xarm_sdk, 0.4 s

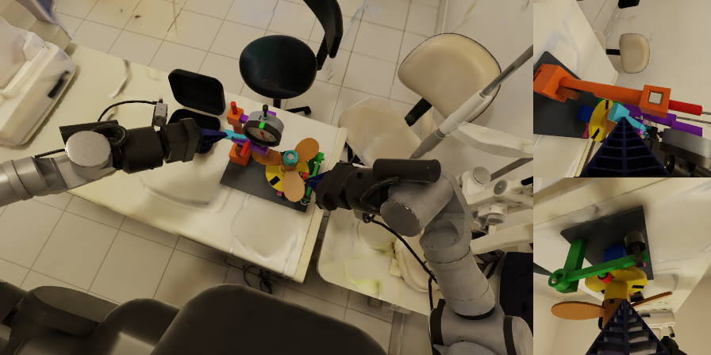R 398 -33 142, 18 54 -82, -95 31 0, 0. L 432 198 201, 67 -61 -42, 31 -28 91, 0. Camera 163 0 786, 32 10 -94, 31 -95 0
right.set_servo_cartesian([398.3, -33.3, 142.4, 179.8, 34.9, -108.3])
right.set_gripper_position(0)
left.set_servo_cartesian([432.0, 197.6, 200.9, 114.7, -0.1, 47.9])
left.set_gripper_position(0)

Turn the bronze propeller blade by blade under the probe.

right.set_servo_cartesian([404.9, -37.3, 144.2, 179.7, 34.7, -108.5])
left.set_servo_cartesian([432.5, 197.8, 215.2, 114.7, -0.1, 47.9])
